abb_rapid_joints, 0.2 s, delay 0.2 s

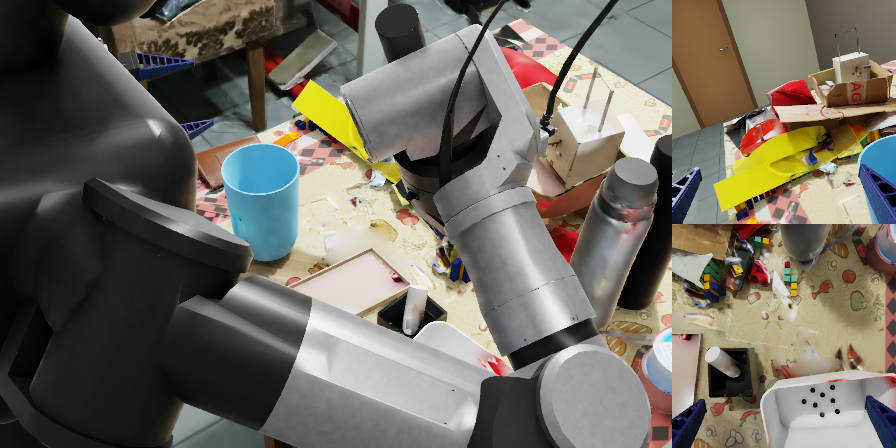R joints -56 -54 28 -132 -62 109 -22, 371 -168 227, 42 4 -91, 5 -100 -2, 103. L joints 45 49 -6 -122 30 -34 101, 297 292 204, 95 -31 6, -29 -92 -25, 103. Camera -103 -550 875, 42 56 -71, 80 -60 0
T_ROB_R: MoveAbsJ [-55.8,-53.7,28.4,-131.9,-61.7,108.8,-21.9], vmax, fine, tool0;
T_ROB_R: g_MoveTo 103.4;
T_ROB_L: MoveAbsJ [44.8,48.5,-5.6,-122.1,30.1,-33.6,101.3], vmax, fine, tool0;
T_ROB_L: g_MoveTo 103.4;

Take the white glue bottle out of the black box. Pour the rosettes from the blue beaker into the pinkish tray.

T_ROB_R: MoveAbsJ [-64.3,-54.6,33.3,-125.1,-71.6,109.0,-18.6], vmax, fine, tool0;
T_ROB_L: MoveAbsJ [42.2,53.9,-13.8,-110.1,22.2,-46.1,97.2], vmax, fine, tool0;
